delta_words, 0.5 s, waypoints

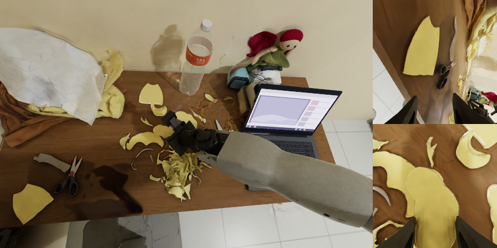R 42 629 196, -45 82 36, 63 0 78, 44. L -389 626 -112, 18 50 85, 11 -86 49, 39. Camera 693, 14 92 36, 99 -15 0

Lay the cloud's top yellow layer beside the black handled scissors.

R left 141 up 6 near 138 ccw 19 close 5 L right 0 open 2
